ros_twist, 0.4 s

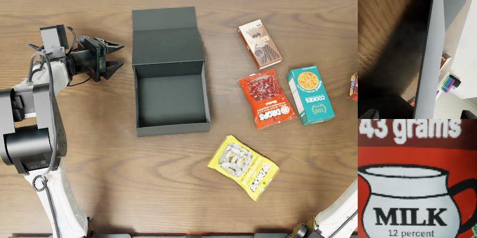R 385 -499 91, 2 7 -100, 94 -33 -1, 66. L 508 195 75, 46 -76 -46, 58 -13 81, 48. Camera 34 47 903, 33 -2 -95, -1 -100 2

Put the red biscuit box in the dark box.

right_twist: {linear: {x: 0.002, y: 0.002, z: 0.003}, angular: {x: 0.00, y: -0.01, z: 0.00}}
right_gripper: {position: 0.025}
left_twist: {linear: {x: 0.000, y: 0.000, z: 0.000}, angular: {x: 0.00, y: 0.00, z: 0.00}}
left_gripper: {position: 0.049}
